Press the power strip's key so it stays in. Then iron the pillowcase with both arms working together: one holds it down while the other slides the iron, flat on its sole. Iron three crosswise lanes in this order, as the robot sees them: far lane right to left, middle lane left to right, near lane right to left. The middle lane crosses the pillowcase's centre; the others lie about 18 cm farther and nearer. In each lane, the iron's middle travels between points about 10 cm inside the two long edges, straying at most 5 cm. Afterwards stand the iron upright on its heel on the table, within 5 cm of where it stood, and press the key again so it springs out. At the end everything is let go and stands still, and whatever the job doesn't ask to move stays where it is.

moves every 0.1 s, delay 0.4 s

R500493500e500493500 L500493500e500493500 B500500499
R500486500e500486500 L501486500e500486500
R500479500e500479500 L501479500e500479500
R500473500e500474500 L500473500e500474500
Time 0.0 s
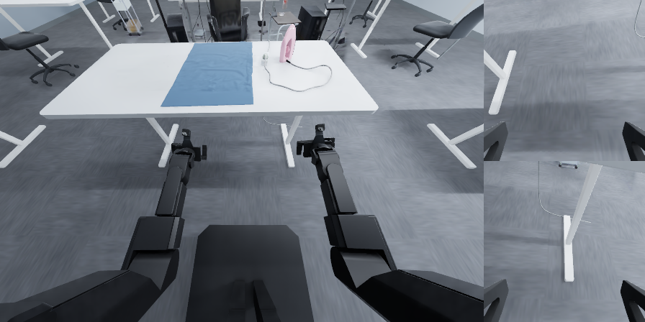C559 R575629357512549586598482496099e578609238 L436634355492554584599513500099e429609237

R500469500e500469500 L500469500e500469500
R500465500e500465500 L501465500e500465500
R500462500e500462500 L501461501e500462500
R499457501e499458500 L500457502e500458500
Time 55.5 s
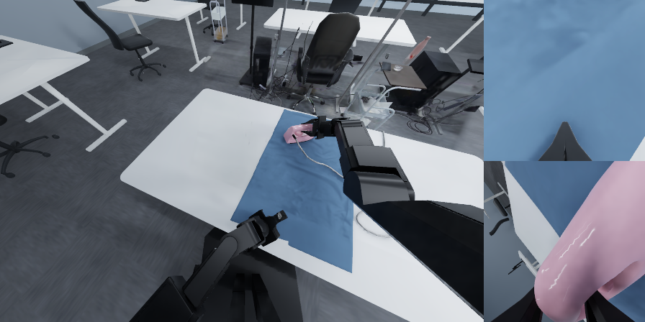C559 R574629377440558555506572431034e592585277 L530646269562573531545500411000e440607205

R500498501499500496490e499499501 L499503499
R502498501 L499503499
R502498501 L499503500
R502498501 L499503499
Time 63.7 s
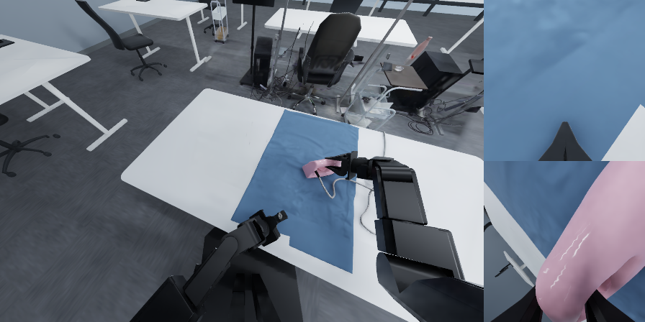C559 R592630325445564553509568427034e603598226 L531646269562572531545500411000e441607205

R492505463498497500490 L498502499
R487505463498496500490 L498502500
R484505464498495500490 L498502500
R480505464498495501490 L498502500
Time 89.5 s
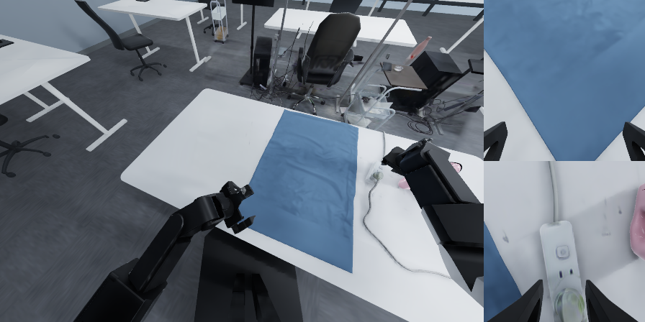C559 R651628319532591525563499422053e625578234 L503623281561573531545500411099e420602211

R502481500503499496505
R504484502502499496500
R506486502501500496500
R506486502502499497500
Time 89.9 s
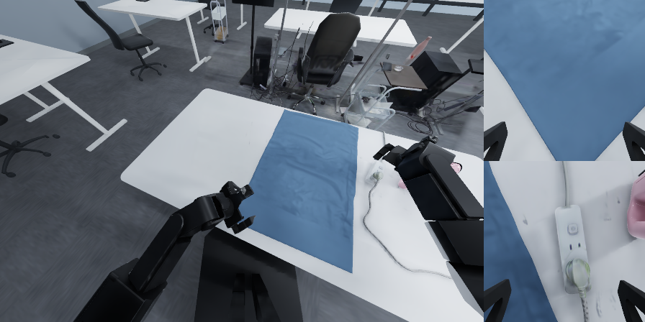C559 R645621317535588531565501424098e625579229 L503623281561573531545500411099e420602211

R506486503502499497500
R505486503502499497500
R504490502
R502494501
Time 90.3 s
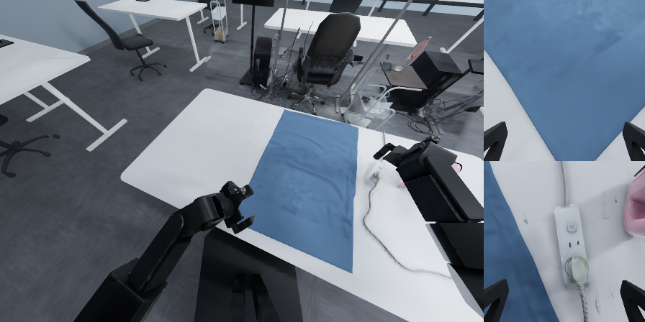C559 R644620316536588531564501424099e626579228 L503623281561573531545500411099e420602211

R502497500
R502498500
hold
hold
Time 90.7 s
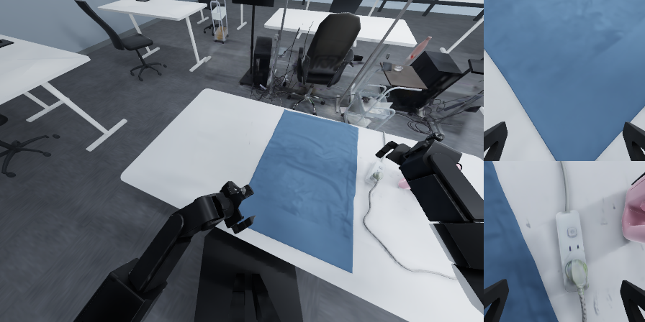C559 R645618317537587532565500424099e626578228 L503623281561573531545500411099e420602211

hold
hold
hold
hold
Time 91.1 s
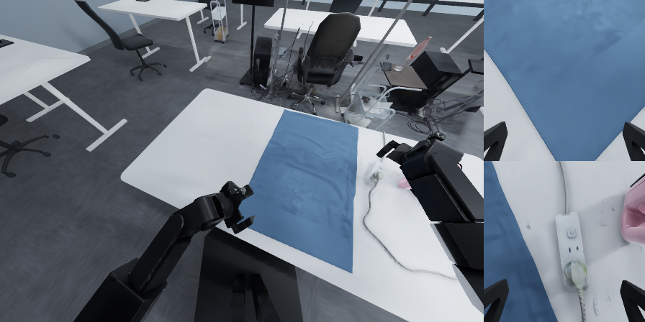C559 R645617317537587533565500424099e626578228 L503623281561573531545500411099e420602211

hold
hold
hold
hold
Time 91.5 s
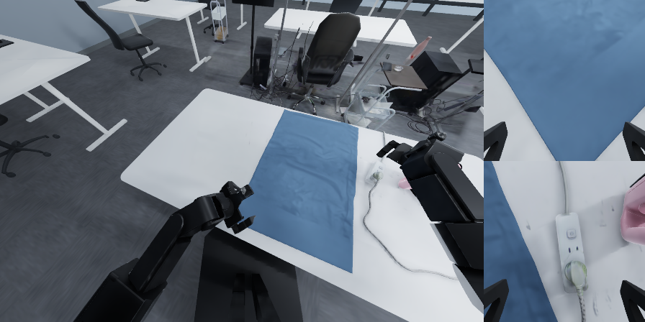C559 R646617317537587533565500424099e626578228 L503623281561573531545500411099e420602211

hold
hold
hold
hold
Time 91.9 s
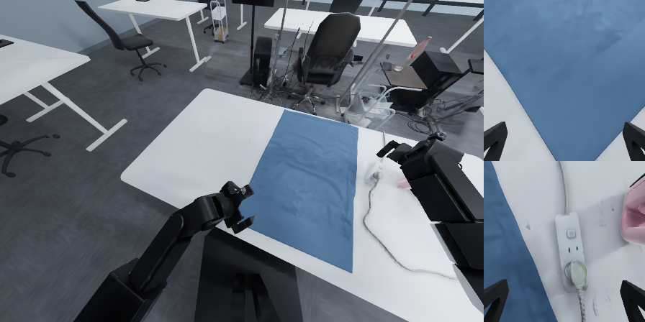C559 R646617317537587533565500424099e626578228 L503623281561573531545500411099e420602211

done
